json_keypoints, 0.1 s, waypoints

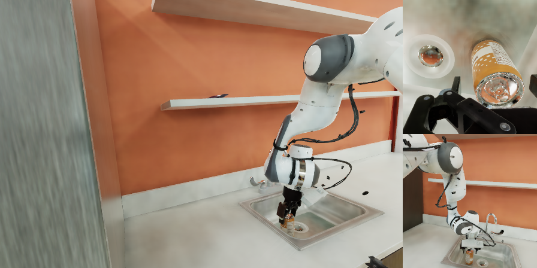R 562 -187 81, 17 4 -98, -25 97 0, 87. Camera -46 429 591, 92 -36 -13, -37 -93 -6
{"arm": {"points": [541.8, -192.1, 199.1, 575.8, -239.0, 81.1, 548.8, -135.1, 80.9]}}

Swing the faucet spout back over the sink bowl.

{"arm": {"points": [541.5, -192.2, 229.1, 575.8, -238.9, 111.1, 548.8, -135.1, 110.9]}}
